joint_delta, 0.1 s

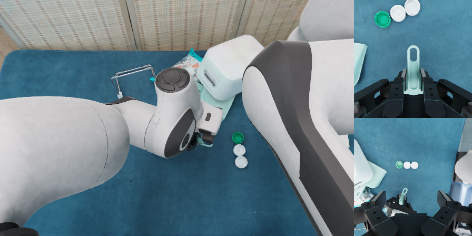R joints 0 -41 1 -146 1 102 44, 323 -244 368, -5 0 -100, -100 -3 5, 85. L joints -19 13 -23 -139 -14 153 41, 361 -106 104, -9 -19 -98, -91 41 0, 20. Camera 134 -41 858, 37 -1 -93, -7 -100 -1

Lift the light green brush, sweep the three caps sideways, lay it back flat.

L444536560504636520405481
